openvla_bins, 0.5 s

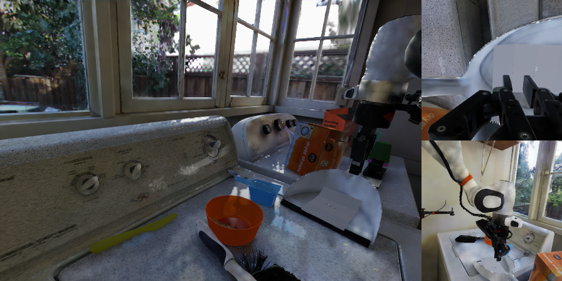R 379 73 531, -10 96 27, -72 11 -68, 21. Camera 300, 7 -96 -26

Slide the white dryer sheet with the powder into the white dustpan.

127 125 126 128 127 128 62
